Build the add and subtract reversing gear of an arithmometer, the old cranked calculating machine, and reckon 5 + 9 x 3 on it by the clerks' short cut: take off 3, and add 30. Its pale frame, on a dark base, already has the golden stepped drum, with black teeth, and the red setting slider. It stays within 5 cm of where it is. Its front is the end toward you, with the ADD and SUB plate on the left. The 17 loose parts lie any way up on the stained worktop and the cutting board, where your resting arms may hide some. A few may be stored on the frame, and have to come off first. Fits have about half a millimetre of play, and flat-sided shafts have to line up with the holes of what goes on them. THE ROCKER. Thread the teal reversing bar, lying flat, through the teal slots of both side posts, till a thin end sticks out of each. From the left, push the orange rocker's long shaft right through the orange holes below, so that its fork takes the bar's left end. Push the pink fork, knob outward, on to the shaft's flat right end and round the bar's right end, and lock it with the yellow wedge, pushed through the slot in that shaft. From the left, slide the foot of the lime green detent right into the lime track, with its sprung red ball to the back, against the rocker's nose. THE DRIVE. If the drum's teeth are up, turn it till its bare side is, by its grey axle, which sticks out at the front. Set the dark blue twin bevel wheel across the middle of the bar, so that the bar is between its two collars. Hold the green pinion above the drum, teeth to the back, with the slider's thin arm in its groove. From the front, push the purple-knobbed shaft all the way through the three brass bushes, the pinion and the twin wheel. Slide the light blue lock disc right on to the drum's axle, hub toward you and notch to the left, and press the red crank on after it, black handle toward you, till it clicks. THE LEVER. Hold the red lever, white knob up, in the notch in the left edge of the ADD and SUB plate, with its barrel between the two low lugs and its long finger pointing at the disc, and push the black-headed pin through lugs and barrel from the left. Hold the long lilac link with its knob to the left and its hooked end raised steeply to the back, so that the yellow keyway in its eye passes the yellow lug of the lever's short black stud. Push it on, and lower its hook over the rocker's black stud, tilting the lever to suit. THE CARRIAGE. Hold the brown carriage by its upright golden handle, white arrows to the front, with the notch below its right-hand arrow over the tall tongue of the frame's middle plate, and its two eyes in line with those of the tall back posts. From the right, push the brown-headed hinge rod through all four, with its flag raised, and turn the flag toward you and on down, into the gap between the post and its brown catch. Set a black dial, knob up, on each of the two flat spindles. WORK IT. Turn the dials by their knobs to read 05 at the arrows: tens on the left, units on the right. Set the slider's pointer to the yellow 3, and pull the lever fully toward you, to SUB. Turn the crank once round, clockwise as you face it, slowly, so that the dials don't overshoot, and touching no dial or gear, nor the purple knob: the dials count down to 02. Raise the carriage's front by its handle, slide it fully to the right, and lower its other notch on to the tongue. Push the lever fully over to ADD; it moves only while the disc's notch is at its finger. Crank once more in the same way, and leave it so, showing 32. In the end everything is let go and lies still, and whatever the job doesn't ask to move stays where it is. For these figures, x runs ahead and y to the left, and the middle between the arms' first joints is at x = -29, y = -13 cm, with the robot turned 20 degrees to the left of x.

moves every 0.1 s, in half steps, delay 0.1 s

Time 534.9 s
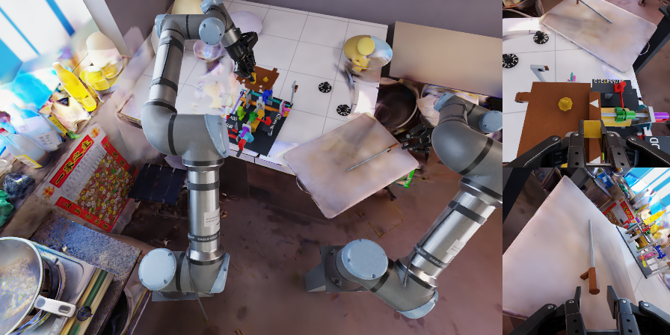C562 R659755411410544496463429560038 L500707464545587479457500410021

R466514499
R467512498
R469512499
R474510499
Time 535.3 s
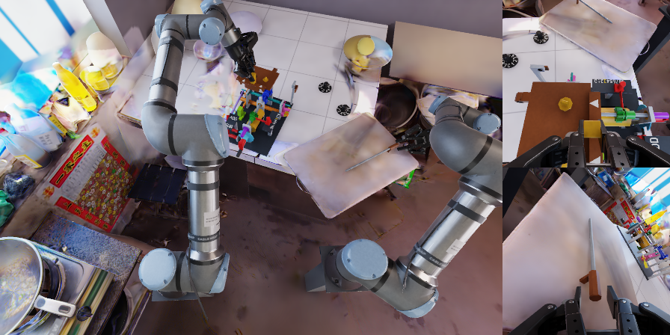C562 R655756411410544497463429559038 L500707464545587479457500410021

R482506500
R487502499
R492500501500500500462
R494498500500500500462
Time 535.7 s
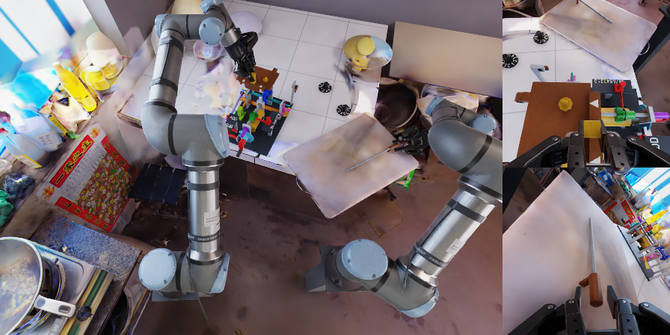C562 R653758411410544497463428559038 L500707464545587479457500410021

R497498500500500500462
hold
R500498500500500500471
R500498500500500500483
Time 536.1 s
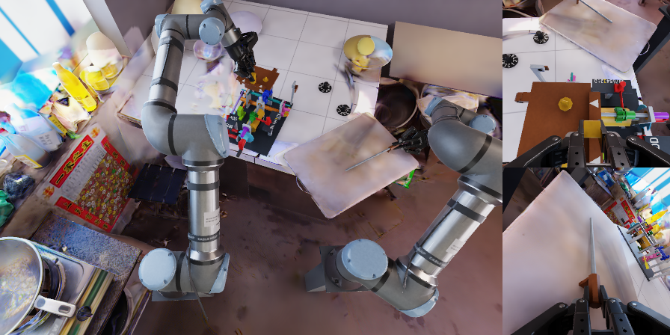C562 R652758411410544497463428559017 L500707464545587479457499409021

R500500500500500500483
R500500500500500500483
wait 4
R500488500
R500476500
R500470500
R500462500
R501458501
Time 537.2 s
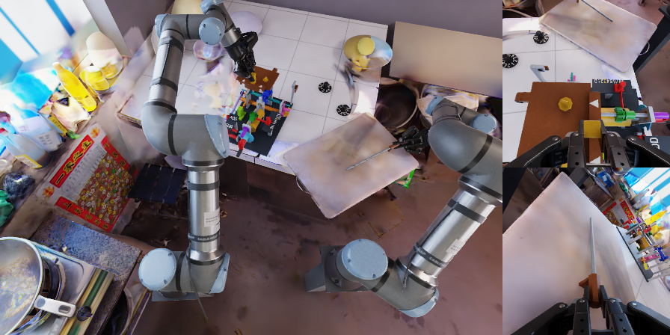C562 R652756410410544497463428559017 L500707464545587479457500409021

R501460501
R501470501
R501480501
R501488501
